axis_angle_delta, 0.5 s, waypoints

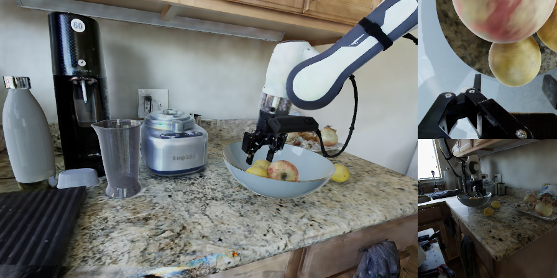R 565 267 53, 17 1 -99, 0 100 1, 72. Camera 79 658 307, 87 -38 -30, -39 -92 6

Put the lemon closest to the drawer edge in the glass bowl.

position: -4.7 -8.0 8.3; rotation: -0.14 0.99 -0.01 3.5; gripper: 8.8
